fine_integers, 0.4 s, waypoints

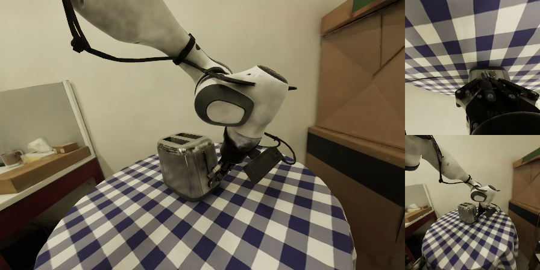R 657 -194 64, 24 45 -86, -88 48 0, 0. Camera 247 -313 336, 90 34 -27, 32 -94 -14
65748,-19365,6371,-13598,22807,3744,29

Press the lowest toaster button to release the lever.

66663,-18692,5088,-13492,22942,3658,36
